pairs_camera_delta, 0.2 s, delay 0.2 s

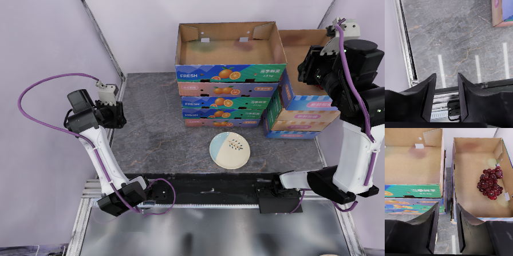R 348 -189 587, 5 -69 72, 100 1 -7, 29. L -297 -33 782, 14 -25 96, 99 10 -12, 36. Camera 955, -5 -49 -87

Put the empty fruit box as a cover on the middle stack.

R: position x=+1 y=+3 z=-9 rotation rx=+1.1 ry=-0.5 rz=+0.7 grip=+1 | L: position x=+0 y=+0 z=+0 rotation rx=+0.0 ry=-0.1 rz=+0.0 grip=-1
